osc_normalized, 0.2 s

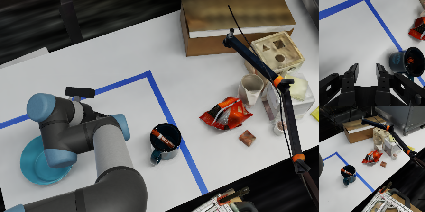R 434 -43 138, 7 -53 -84, -61 -69 38, 34. Camera -128 6 1235, 44 -19 -88, -39 -92 0

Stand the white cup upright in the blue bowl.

[-0.034, -0.367, 0.015, -0.030, -0.109, -0.059, 0.21]
